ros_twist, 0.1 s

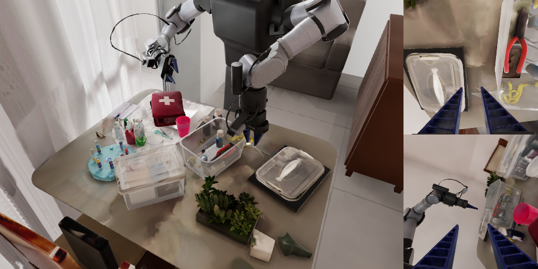R 346 -80 236, 36 93 2, 32 -11 -94, 50. L 347 370 153, 0 8 -100, 5 -100 -8, 31. Camera 990 809 818, -52 -57 -64, -74 67 1

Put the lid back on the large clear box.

right_twist: {linear: {x: 0.000, y: 0.000, z: 0.000}, angular: {x: 0.00, y: 0.00, z: 0.00}}
right_gripper: {position: 0.050}
left_twist: {linear: {x: -0.149, y: 0.167, z: -0.085}, angular: {x: -0.15, y: 0.01, z: 0.00}}
left_gripper: {position: 0.039}
